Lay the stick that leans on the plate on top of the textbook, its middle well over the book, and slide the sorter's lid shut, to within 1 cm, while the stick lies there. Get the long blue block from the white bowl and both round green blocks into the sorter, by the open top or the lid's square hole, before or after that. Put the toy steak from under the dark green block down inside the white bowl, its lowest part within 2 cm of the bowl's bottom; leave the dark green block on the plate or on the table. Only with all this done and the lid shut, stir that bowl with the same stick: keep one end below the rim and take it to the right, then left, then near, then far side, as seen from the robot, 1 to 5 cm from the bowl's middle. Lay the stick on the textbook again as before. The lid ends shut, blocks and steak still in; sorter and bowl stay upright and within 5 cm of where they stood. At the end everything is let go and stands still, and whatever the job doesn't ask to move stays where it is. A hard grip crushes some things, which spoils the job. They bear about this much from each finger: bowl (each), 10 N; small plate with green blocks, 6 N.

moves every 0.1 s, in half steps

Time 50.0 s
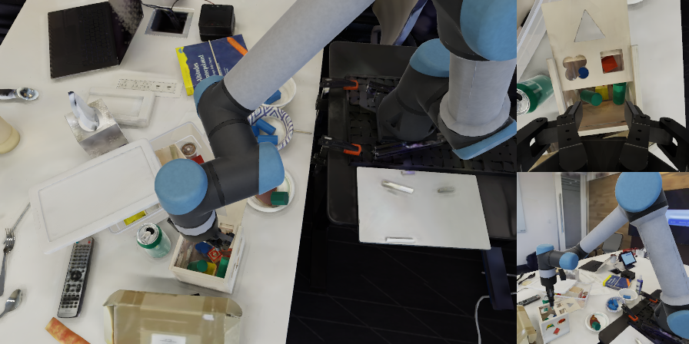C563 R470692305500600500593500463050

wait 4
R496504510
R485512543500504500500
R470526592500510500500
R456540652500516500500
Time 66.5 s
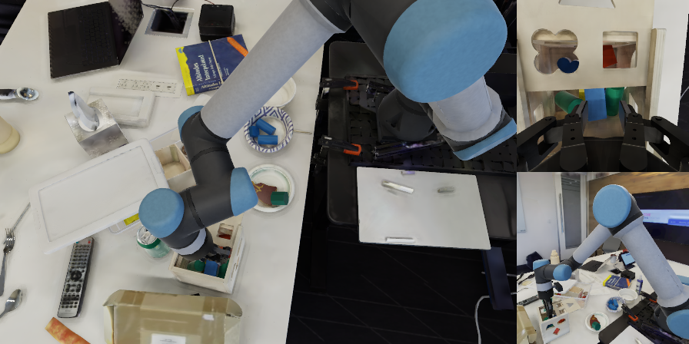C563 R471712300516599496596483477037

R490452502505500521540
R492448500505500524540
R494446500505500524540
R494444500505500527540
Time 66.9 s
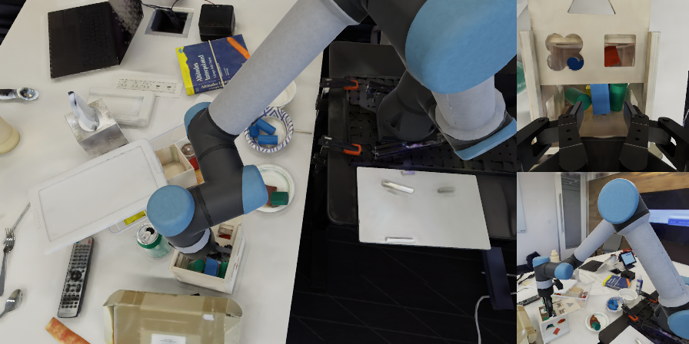C563 R470707300507600498597492477055

R497456500504500520532
R497468500503500514516
R499478499502500510500
R500486500
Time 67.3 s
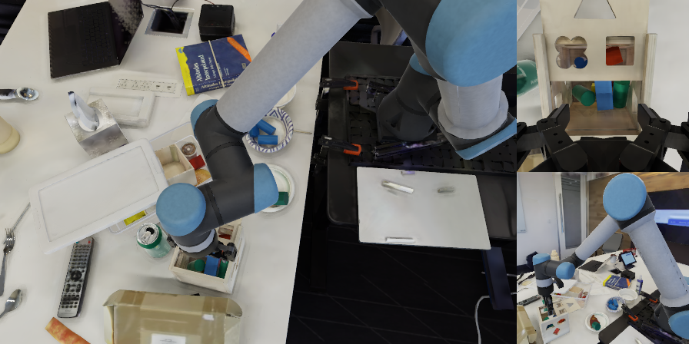C563 R469703301501600500597499477079

R501490499
R501492499
R501494499
R500494500
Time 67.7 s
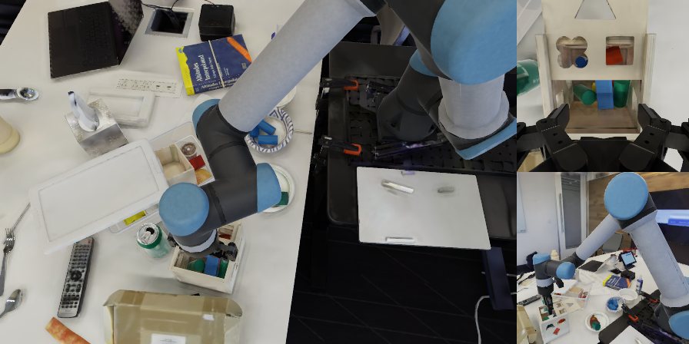C563 R469702300499600500597501477079

hold
hold
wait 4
R500504530
R502508605
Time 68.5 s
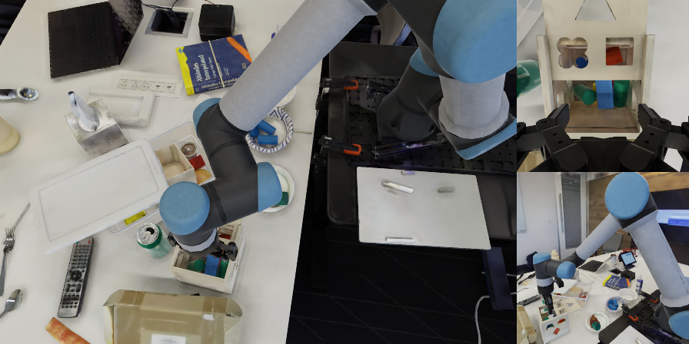C563 R469702301499600500597501477079

R514512695
R536514769
R536512728
R556512730
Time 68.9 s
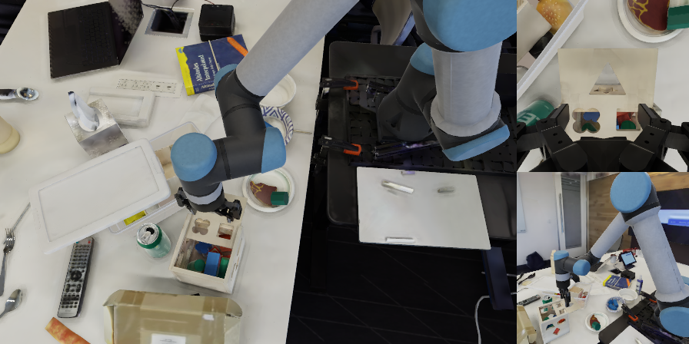C563 R472703327500600500597500477079

R556510682
R544508630
R531504582
R516502545
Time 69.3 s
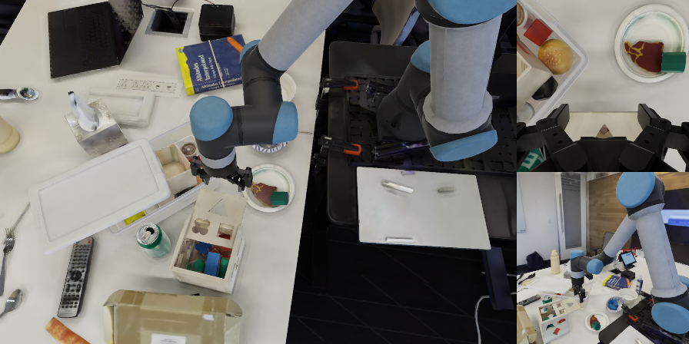C563 R477705345500600500597500477079

R508500521
R503500511
R502500504
hold
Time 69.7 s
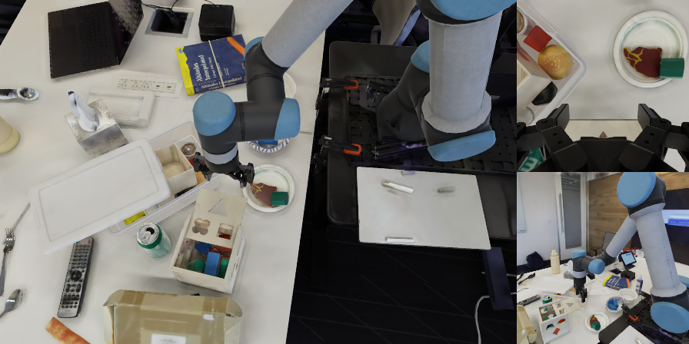C563 R478705347500600500597500477079

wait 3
R499512499
R498524496
R498536496
R500544494
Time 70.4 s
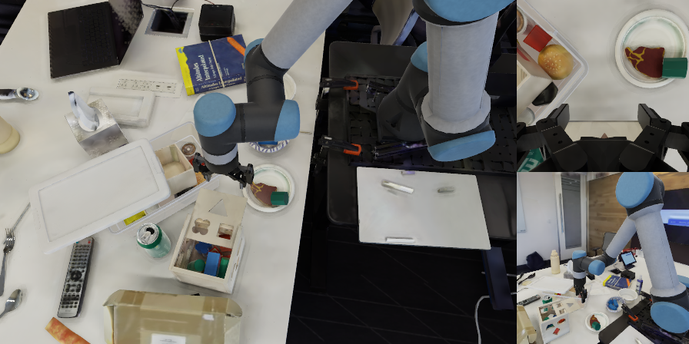C563 R478706347499600500597501476079

R500540494
R499536486
R499532477
R496524466
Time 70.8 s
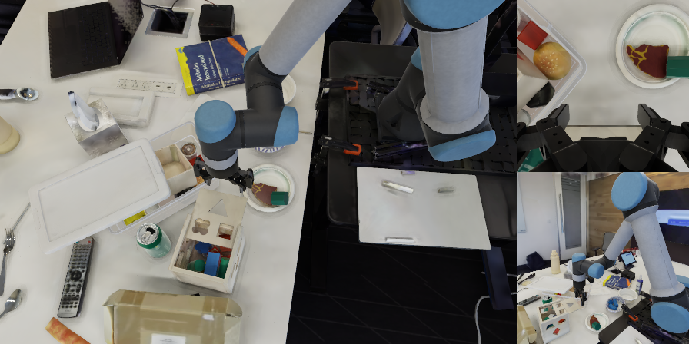C563 R477710345499600500597501476079

R492516458
R491510454
R488508451
R489506450
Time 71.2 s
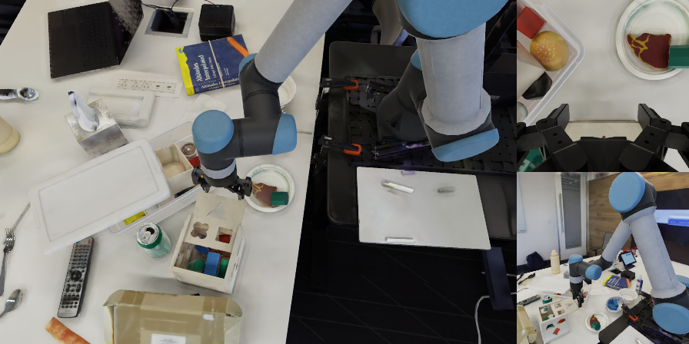C563 R476711341499600500597501476079

R489506450
R489504450
R489504452
R491504457
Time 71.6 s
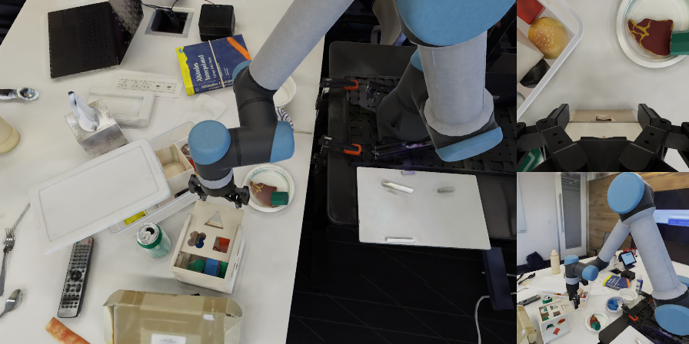C563 R475711336499600500597501476079

R493504461
R493504464
R493504466
R493506469
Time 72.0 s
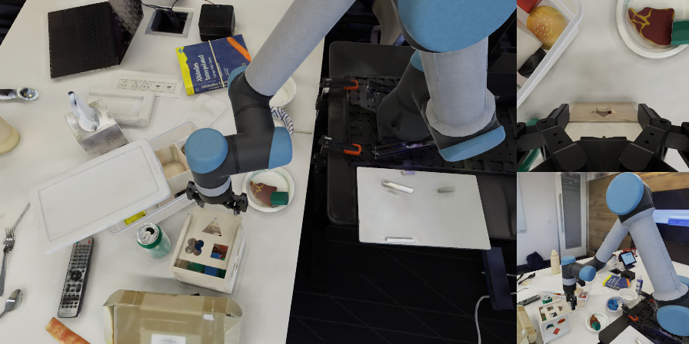C563 R474711331499600500597501476079

R494506471
R495506473
R496504475
R496504478
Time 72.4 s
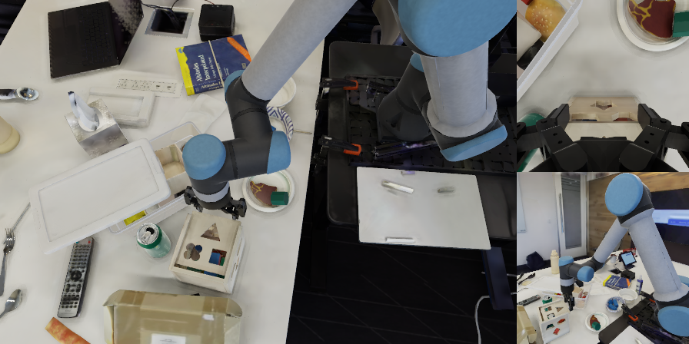C563 R473711328499600500597501476079

R496504480
R498504485
R498504490
R501504496
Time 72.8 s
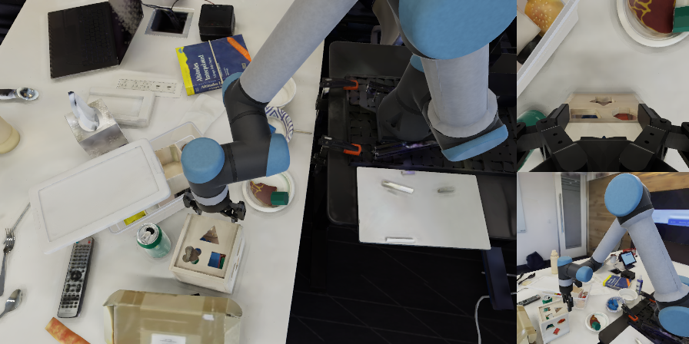C563 R473711326499600500597501476079

R501504501
R502504504
R502504507
R503504508
R503504511
R505504510
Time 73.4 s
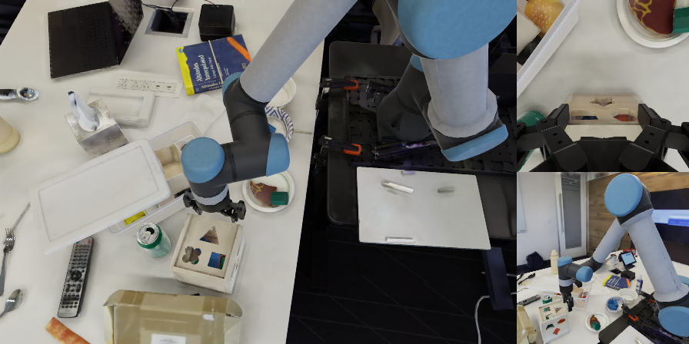C563 R473712327499600500597501477079

R503494511
R503486511
R502486510
R503488508
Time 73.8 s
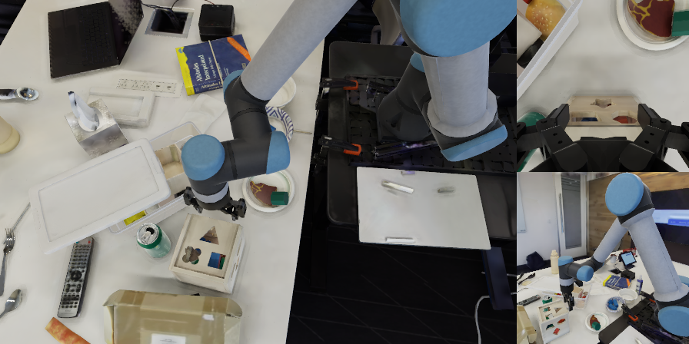C563 R473711328499600500597501477079

R503492506
R502496504
R502498504
hold
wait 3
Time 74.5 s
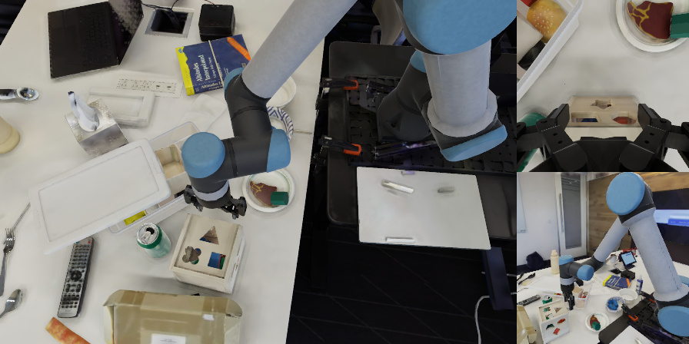C563 R474710328499600500597501477079

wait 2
R501502501500498500500
R508510510500492500500
R517520523499482501500
R527534538499472501500
R541546553497462503500
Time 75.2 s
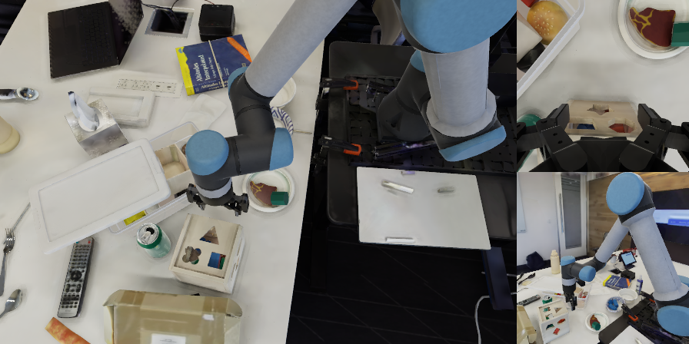C563 R475712331499600500599501483079

R555556564497452503500
R568560573496444504500
R581562577497436506500
R588560578497432506500
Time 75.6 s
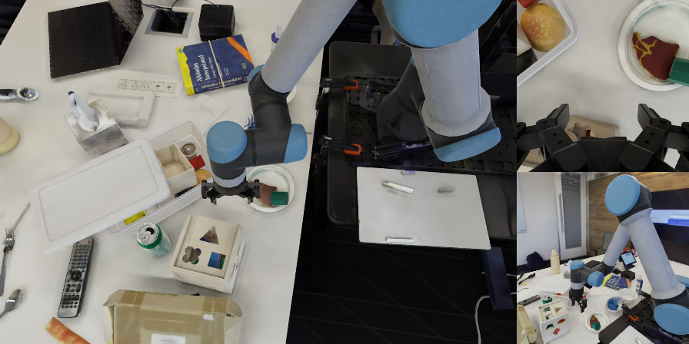C563 R483718340497600498600503505079

R595554576499430507500
R599546572499432507500
R598538565499434507500
R595530557499440507500
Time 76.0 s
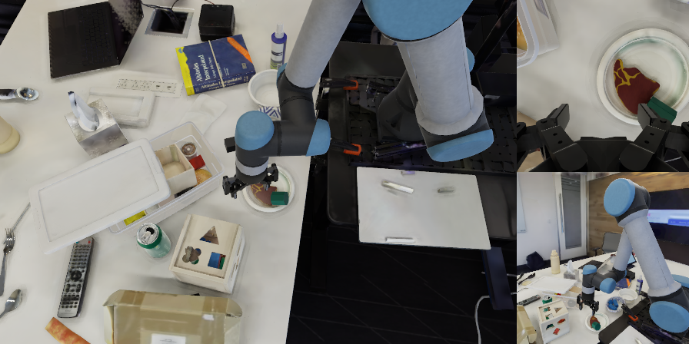C563 R494724349495600497594506533079

R584522547499446507500
R571516535500456506500
R553510524499468504500
R535508515500480503500
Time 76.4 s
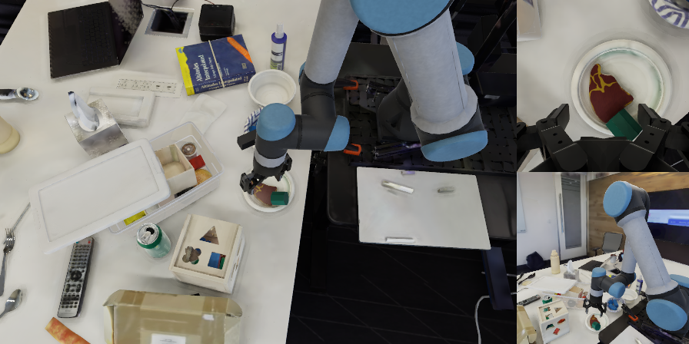C563 R503726354493600496586509551079

R520506508499488501500
R511504502500494500500
R506504500
R504504498
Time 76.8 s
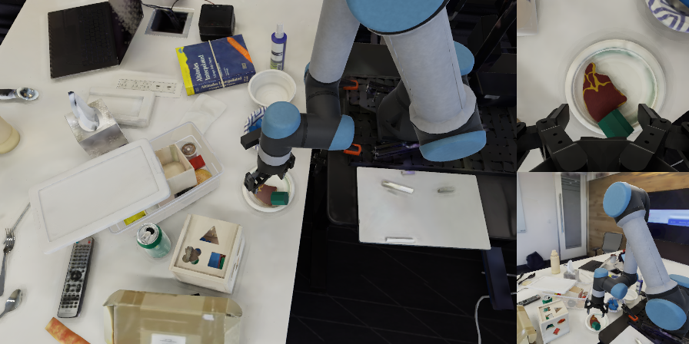C563 R504726354492600495584509554079

R501504499
hold
hold
hold
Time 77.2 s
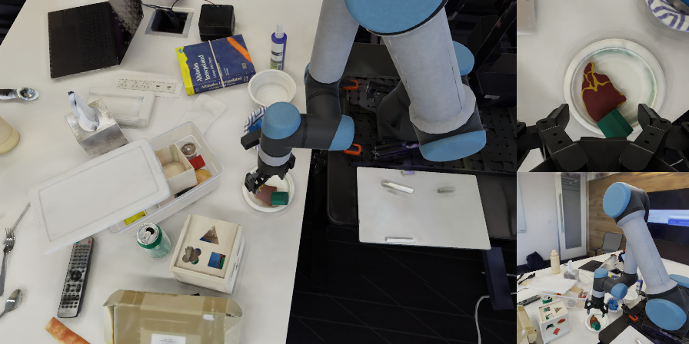C563 R505726354493600495584509554079

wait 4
R499510499
R499520499499500501500
R499530499
R499538499497498503500
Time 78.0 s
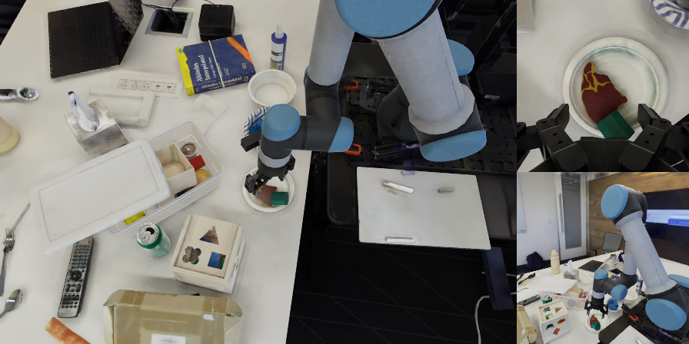C563 R505728354493600495584509554079

R499542499
R499544499
R497544500
R497546500
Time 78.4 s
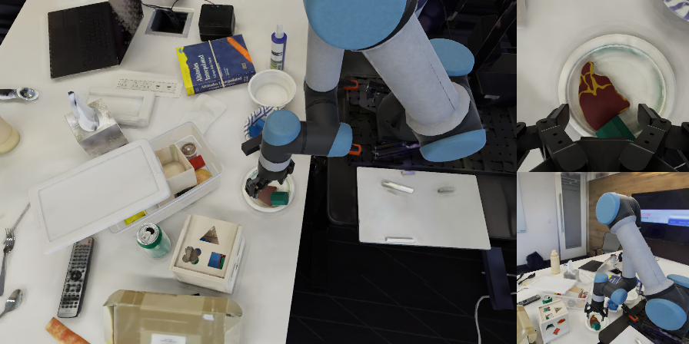C563 R504733354492599494583510555079

R497540500
R497536500
R497524500
R497516500
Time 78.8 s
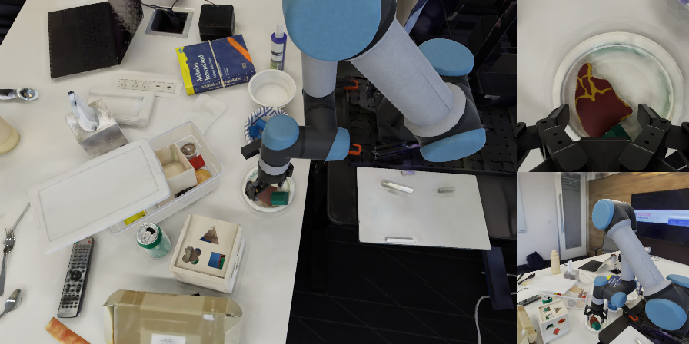C563 R504738354492599494583510555079

R499508501
R500504500
hold
hold
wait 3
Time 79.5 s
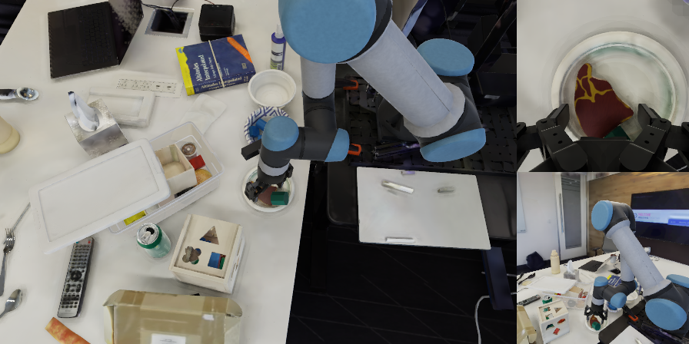C563 R504739354491599494583510555079

R500500500500500500460
R500500500500500500460
R500500500500500500460
hold
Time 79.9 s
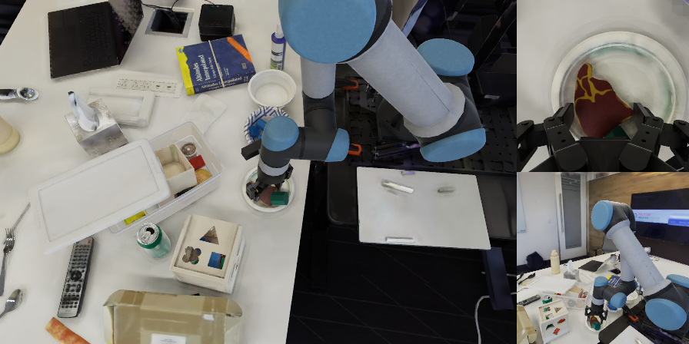C563 R504739353491599494583510555066

R500500500500500500460
R501494501500500500460
R501496501500500500460
R501496501500500500460
